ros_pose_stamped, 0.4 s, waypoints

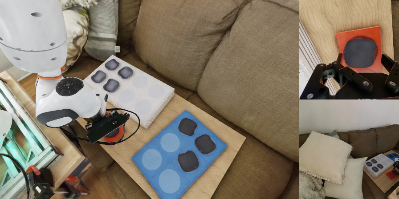R 271 -159 219, 0 0 -100, -98 21 0, 87. Camera 278 -518 880, 30 42 -86, 70 -71 -11
pose: {position: {x: 0.2710, y: -0.1592, z: 0.2187}, orientation: {x: 0.627, y: -0.779, z: -0.002, w: 0.000}}
gripper: {position: 0.0867}

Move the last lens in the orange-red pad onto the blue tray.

pose: {position: {x: 0.2734, y: -0.1611, z: 0.2027}, orientation: {x: 0.628, y: -0.778, z: 0.000, w: -0.001}}
gripper: {position: 0.0878}
